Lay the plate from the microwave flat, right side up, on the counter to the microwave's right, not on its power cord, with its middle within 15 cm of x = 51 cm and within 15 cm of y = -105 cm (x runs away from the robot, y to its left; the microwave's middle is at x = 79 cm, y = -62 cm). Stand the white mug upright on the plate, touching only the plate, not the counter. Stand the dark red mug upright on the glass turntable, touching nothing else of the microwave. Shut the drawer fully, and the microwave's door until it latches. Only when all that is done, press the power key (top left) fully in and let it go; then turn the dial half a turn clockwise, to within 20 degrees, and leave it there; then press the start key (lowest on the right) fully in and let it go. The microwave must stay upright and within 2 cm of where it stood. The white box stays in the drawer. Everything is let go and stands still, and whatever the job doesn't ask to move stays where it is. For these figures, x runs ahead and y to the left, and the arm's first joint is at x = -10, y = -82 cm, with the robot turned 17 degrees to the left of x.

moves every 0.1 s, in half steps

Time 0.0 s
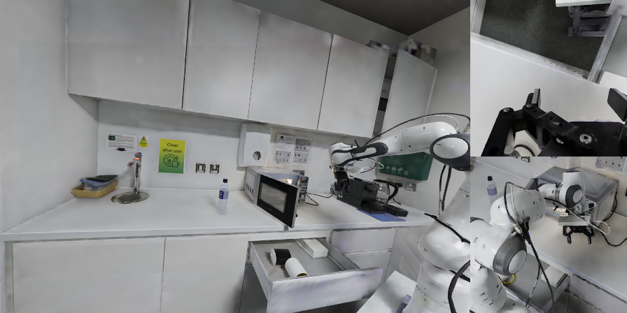C505 R690568480531595494417524449088e696485369

R488506505502504509493
R477514510504508516493
R455526522508516530480
R445536531512524540486
R430548539516530550470
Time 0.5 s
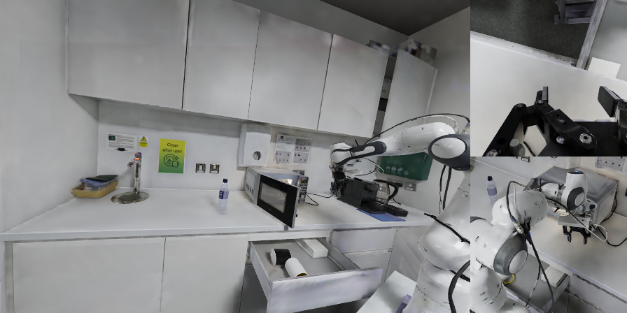C505 R682571483516599496411513455067e696485370

R423556540517534557480
R419556541518538559467
R417556543517540560476
R417550543517542560476
R417546543517542560486
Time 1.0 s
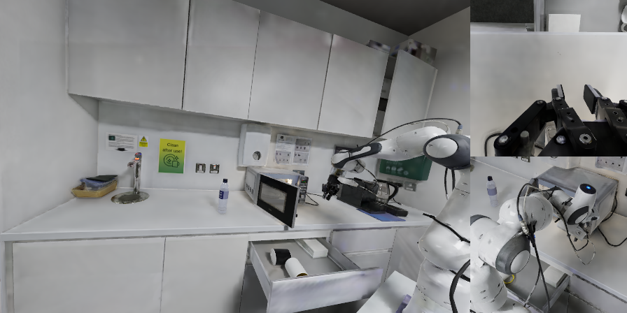C505 R665581492476597508405479478030e696485373

R422542542517542557486
R424538542517544557492
R429534541517546555495
R432530541516546553500
R437526538515548552500
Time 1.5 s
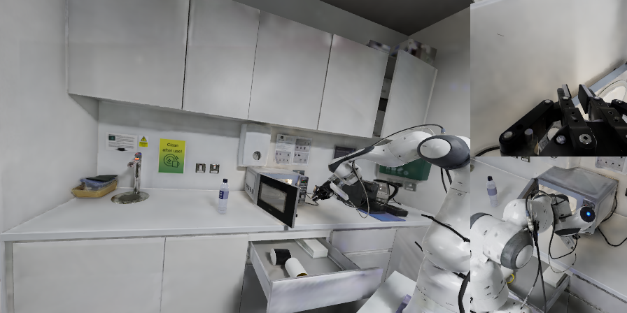C505 R648587501446579529418443501018e694486376

R439522537513548550500
R445514534511550547500
R448508532509552546500
R451500526505554544500
R451492523504554543500
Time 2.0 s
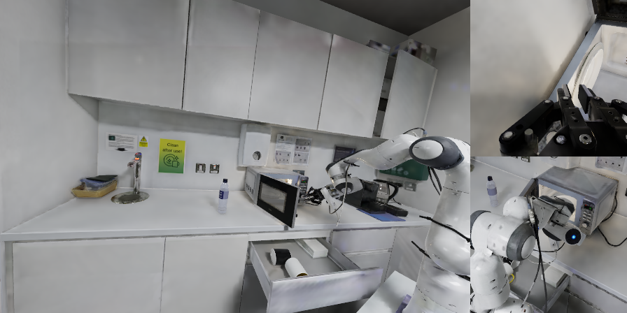C505 R636588506437556554446418521018e690487381

R455486522502552538500
R456484523501550537500
R450502543501540528500
R443520562500532521500
R444536575500520508500
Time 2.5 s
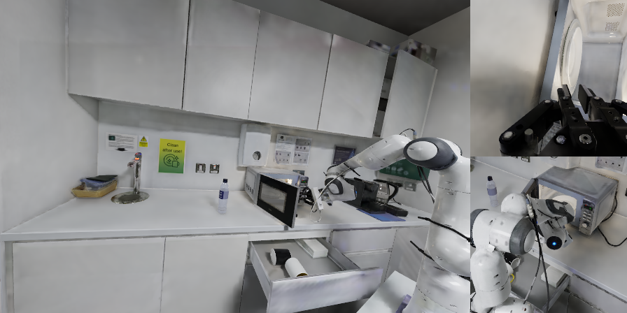C505 R626587511443541571474409532018e685489385

R445548582500510503500
R457542572
R467534559
R480518540
R488506525
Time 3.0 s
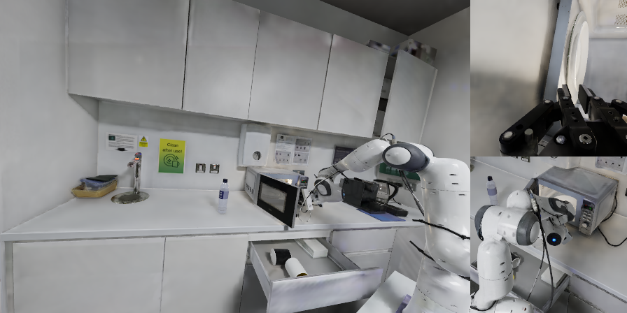C505 R619594521445541572475409533018e678494395

R494498514
R495496507
R498496504
hold
hold
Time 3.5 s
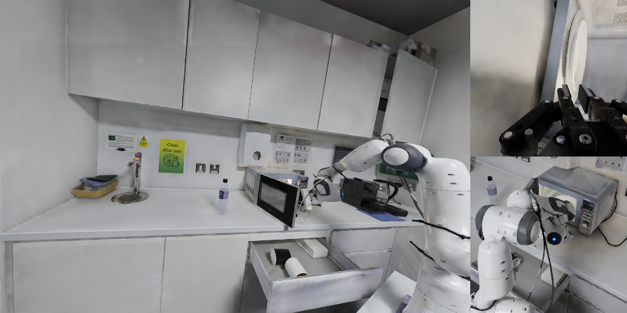C505 R618593522445541573476409533018e677494396

hold
hold
hold
R484506518
R467508535
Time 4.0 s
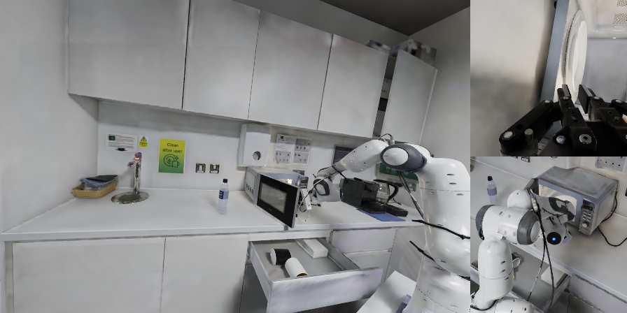C505 R617593523445540573476408532018e676495397

R449514551
R442520561
R437524565
R436526566
R445522558
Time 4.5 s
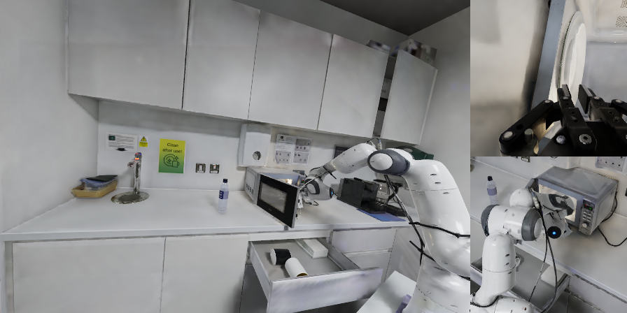C505 R607595533444540573475408531018e670501404

R455518549494504500500
R468512540494504500500
R476506533
R479504530
R482506527
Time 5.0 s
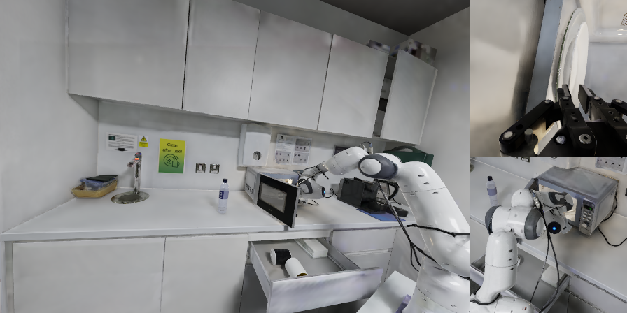C505 R602597540445540573475408532018e665507409

R480508526
R481512523
R479512524
R481514523e473528511
R481514523e473528511
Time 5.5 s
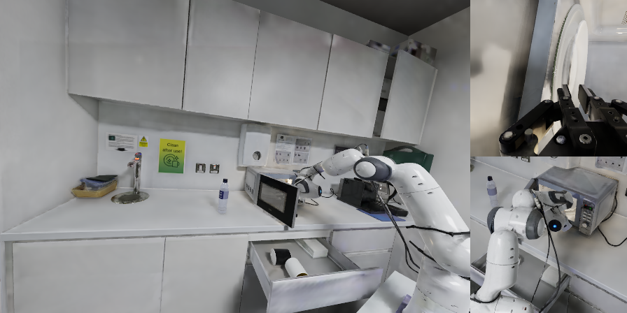C505 R599597544445540574476408532018e663511412

R481514523
R485512516
R491508511
R497506506
R500504503
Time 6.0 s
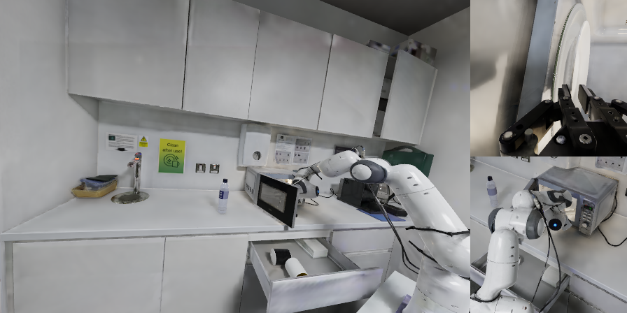C505 R596599546445540573476408532018e661513414

hold
hold
R500502500499500499482
R500502500500500500482
R500500500500500500484
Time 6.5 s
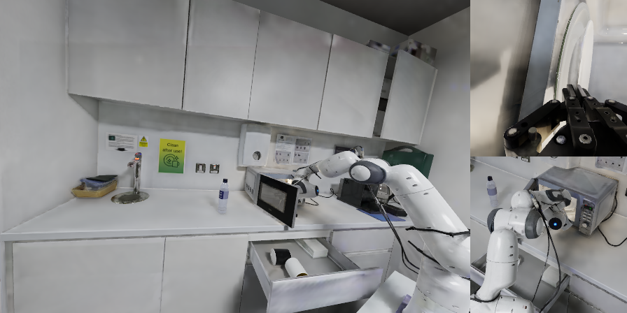C505 R596600546446542573475409534005e660514414

R500496500501500501495
R499490501501500501495
R499490501501500501495
R499490501
R499490501
R499490501
R499490501
R500492500
R500494500
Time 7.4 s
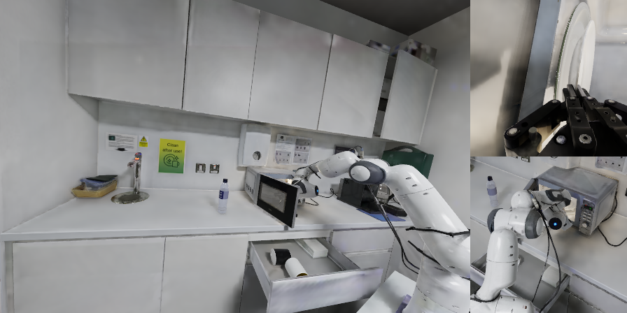C505 R596600547446542573475409533005e660514414

R501496499
R501496499
R501496499
R501496499
R501496499
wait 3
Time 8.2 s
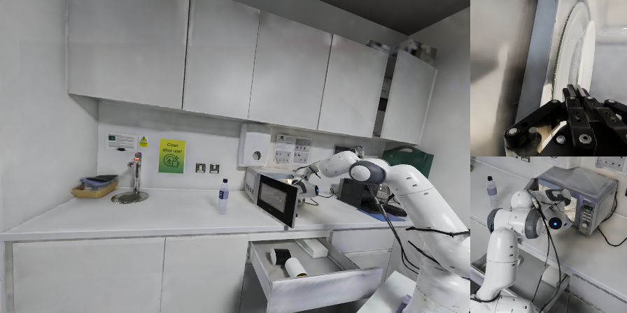C505 R596599547446541573475409533005e660513413

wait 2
R506484486
R511468476499498499495
R527452446499488499495
R539444418499478499495
R558440385497466500495
R569438359499458501495
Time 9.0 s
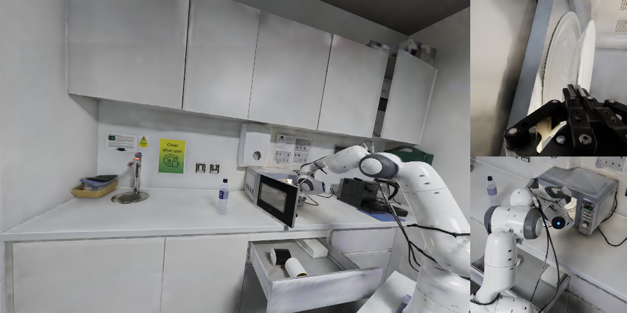C505 R602591539440543568470410531005e667505407

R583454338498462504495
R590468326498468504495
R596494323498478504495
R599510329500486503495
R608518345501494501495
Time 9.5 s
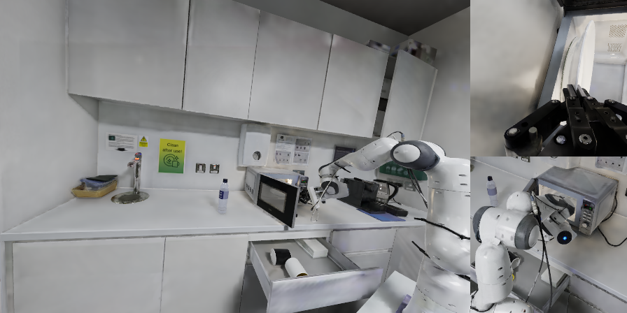C505 R621590512432544559467410529005e683490389

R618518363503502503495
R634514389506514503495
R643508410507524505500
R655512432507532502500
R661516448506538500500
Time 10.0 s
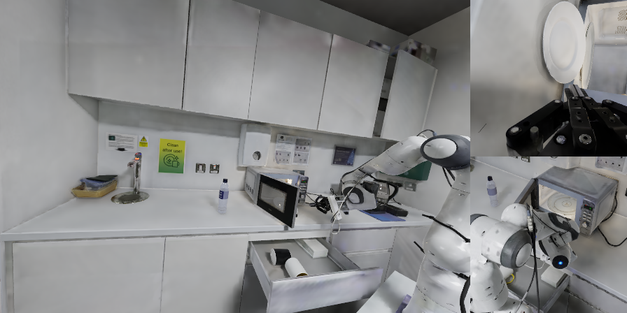C505 R647594495440543568472410533000e694486374

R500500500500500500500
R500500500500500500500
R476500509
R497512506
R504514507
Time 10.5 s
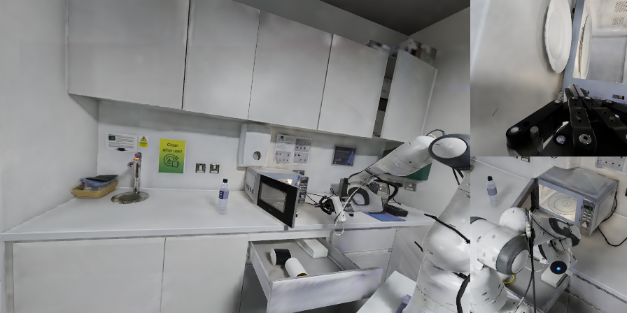C505 R650593493441541570475409533000e697485370

R504514507
R490526498496498496514
R478536490496494496506
R460552477495490494512
R446562468496486493500
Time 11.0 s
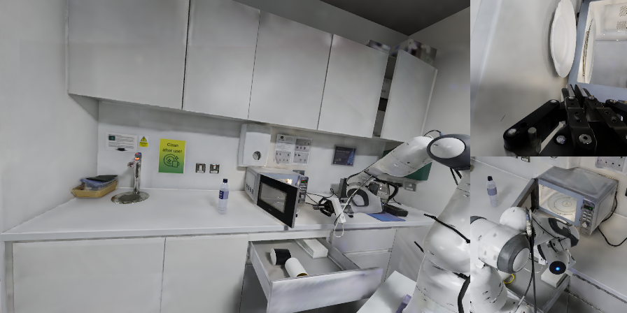C505 R647596491440543567473410534011e696485372

R445560469497486494513
R450556472500486494506
R463544483500490494507
R474536489502492496500
R483524496502494496500
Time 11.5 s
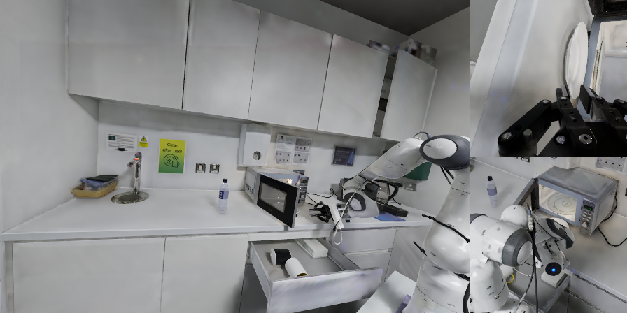C505 R640604486437546563469411534022e693486375

R490516501
R493512504
R494510505
R494510505
R494510505
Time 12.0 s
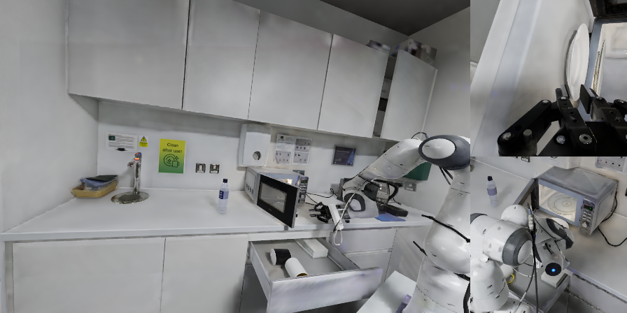C505 R639605485436546562468411533023e693486376

R496508504
R496506504
R497504506
R498500507
R500500506
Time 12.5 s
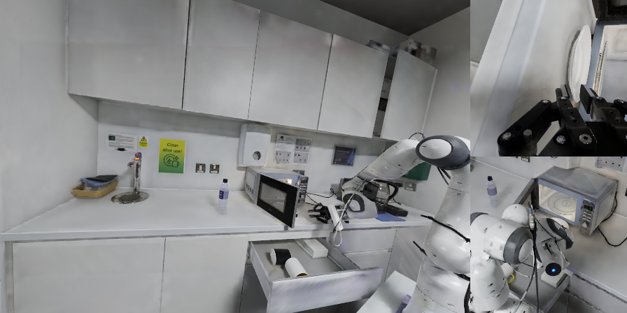C505 R639606486436546562467411532023e692486377

hold
hold
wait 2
R491504508
R481508518501500501500
R472514526
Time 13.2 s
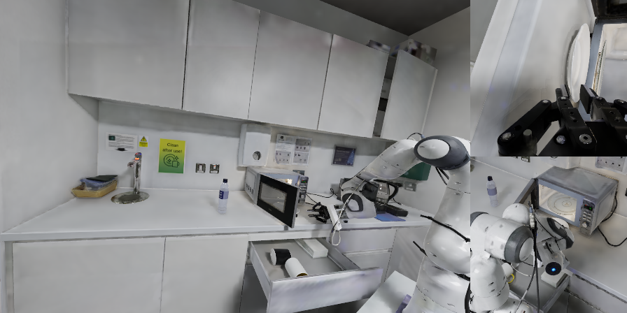C505 R637606487436545562468411532023e691487379

R465520529
R463524534501500501500
R463526534
R470522530
R476518524
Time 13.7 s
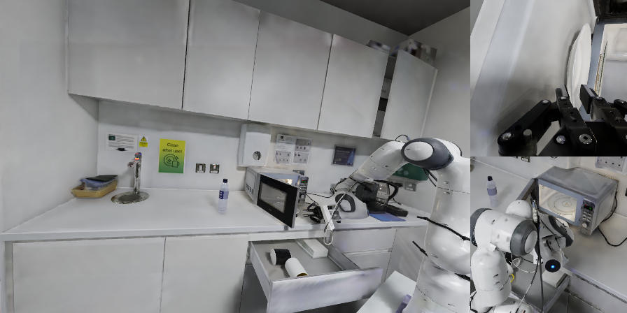C505 R631609492436544563469410531023e687488385

R485512516
R492506510
R496502504
hold
hold
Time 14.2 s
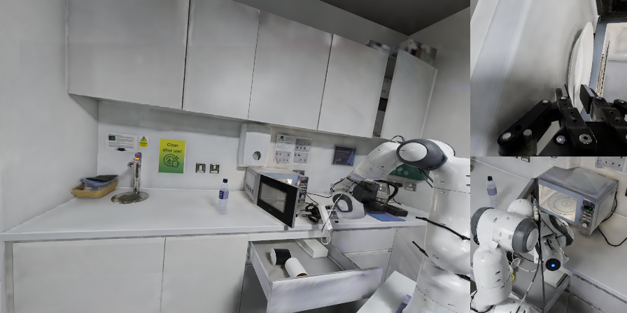C505 R630610494436544563469410531023e685489388

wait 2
R494500505
R488500511
R484502518
R481504520
R479506522
R479508522
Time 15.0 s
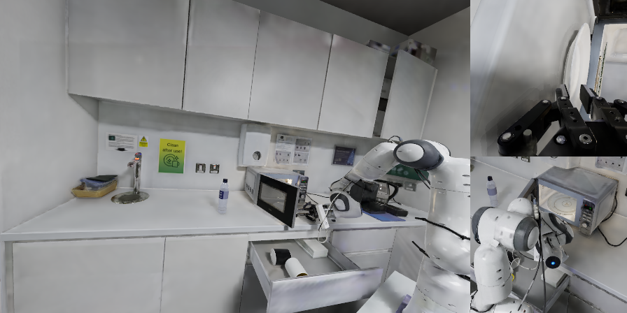C505 R626609497435543563469410530023e683490389

R482508522
R482508522
R483508520
R483508520
R489508515
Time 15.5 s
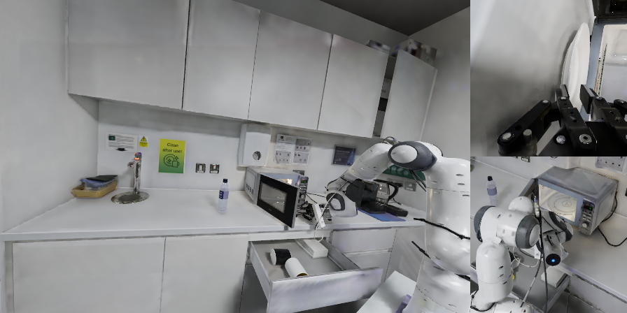C505 R623610500435542563469409529023e681492392

R495504513
R500502508
R503500506
R503500503
R503500503
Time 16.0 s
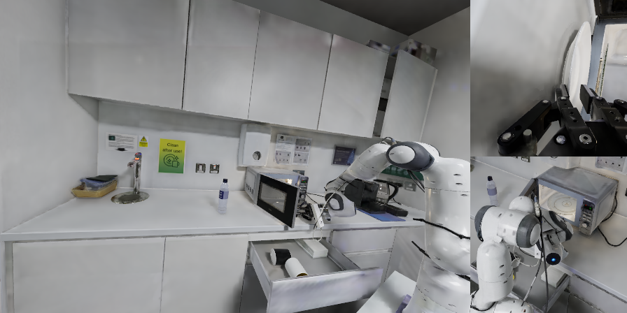C505 R622610501435543563469410529023e680492393

R501500501497502497478
R501500501497502500478
R500498500499500501480
R500496503500500503490
R498494504501500501495
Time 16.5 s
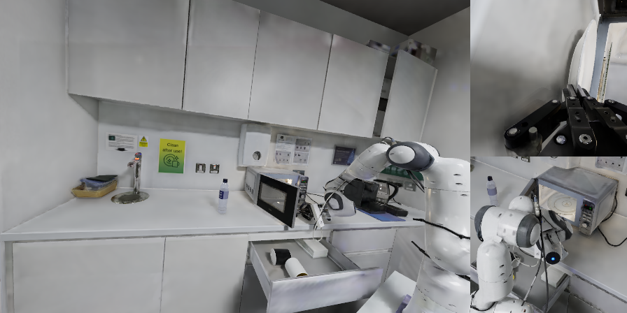C505 R623611501436545563468411531005e680492393

R498492504
R498492504
R498494504
R498492504
R498494504
R498494504
R498494504
R498494504
R498494504
R498494504
R498494504
R498494504
R498494504
R498494504
R507480493
R515466481504500502496
R538458468
R560452453507502502496
R596462437506506500496
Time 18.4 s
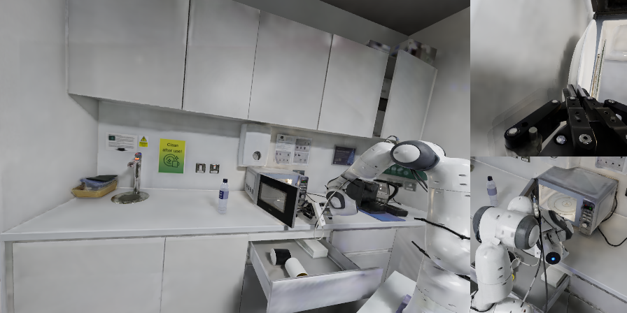C505 R626607500437543564469410530005e683491390

R623476421504508499496
R641486420503512497496
R648490425504514499496
R647490439506518500496
R644490450506522500496
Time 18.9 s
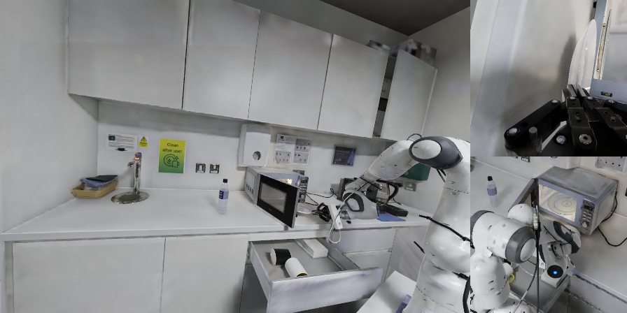C505 R652606494447545572473411535005e692487380

R642490460507526502496
R639490465507528502496
R640492470507530502496
R639492471506534500496
R640492473506536500496
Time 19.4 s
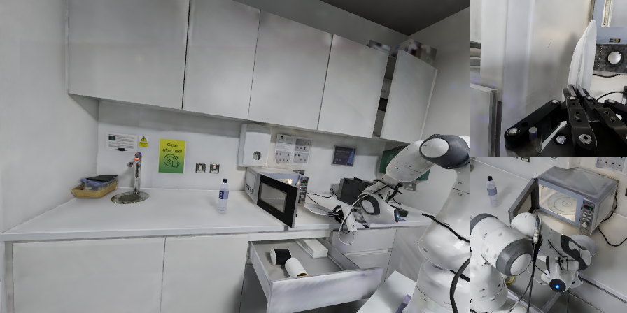C505 R680606492463544582481410540005e699486374

R639494471507538499496
R632496469506536497496
R623496469503534497496
R595504470503526497496
R572510472502520496496
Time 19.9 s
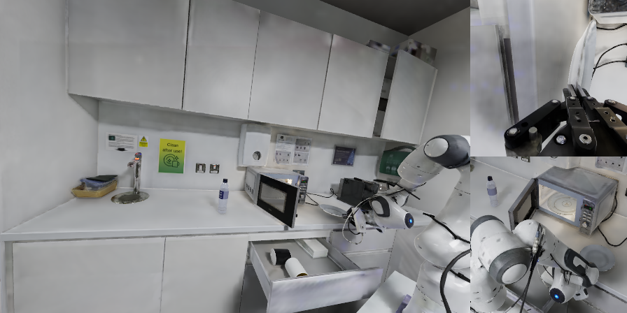C505 R704606492482543589492410542005e702485372

R541522474502512496496
R521534476502506496496
R508540479
R504542483
R504534483
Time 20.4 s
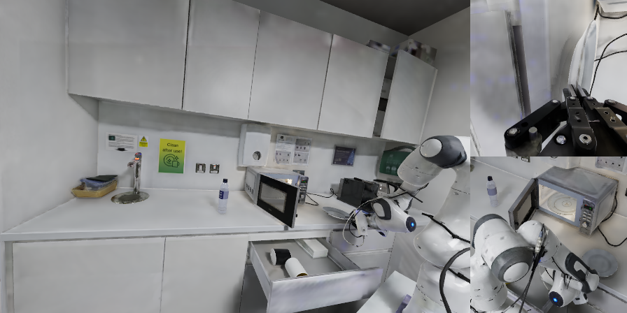C505 R707610490486543589493410543005e702486374

R505524485
R505514485
R505506487
R505504487
R505504487
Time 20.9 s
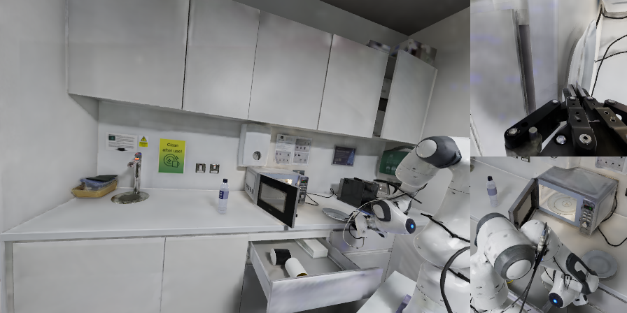C505 R707612490486543589493410543005e701486376

R503504486
R502504487
R500502492
R500500494
R499500496
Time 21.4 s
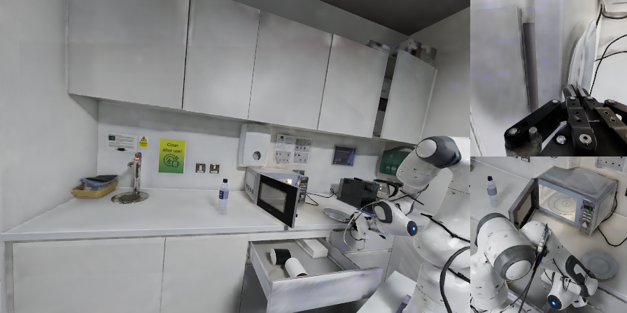C505 R708613489486542590492409541005e701486376

R499500496
R499500496
R499500496
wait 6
R500500500500500500521
R500500500500500500521
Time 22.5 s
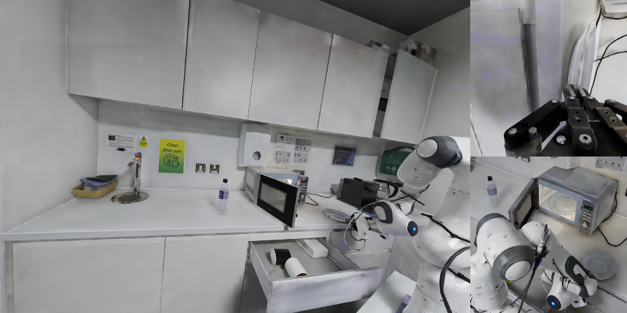C505 R707612489486542590492409541010e701486376

R500500500500500500520
R501504499497500500510
R502512496
R502514496
R502514496
R502514496
R502514496
R502514496
R502514496
R502514496
R504504475
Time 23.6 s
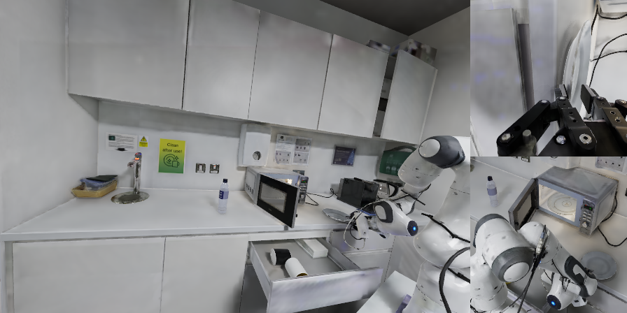C505 R707611489486541590492409540025e702486374

R508494452
R496486439492494500506
R481476431490486498505
R443468455485472495519
R413468476479462495515
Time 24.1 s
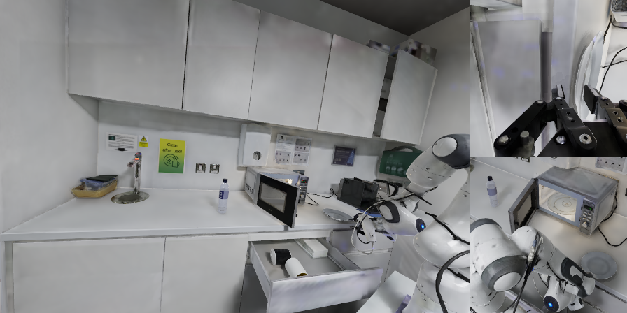C505 R705613479482551584485414549037e704485366

R383474493471452494530
R363484503465446494520
R354488506462444491531
R350492501461444490524
R342492490464442487523
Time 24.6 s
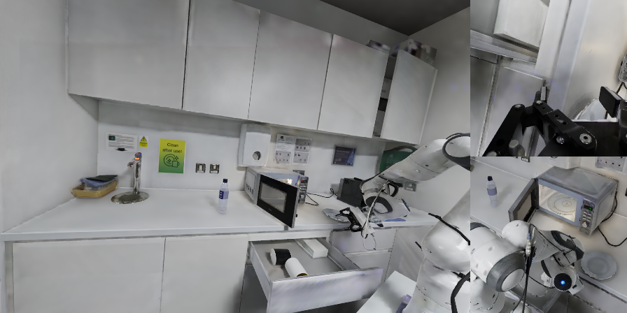C505 R681612475458569559460428557074e704485363

R338492477467442484514
R333492462474440483509
R332490450480440483500
R330486438484440485500
R329484428485440487500
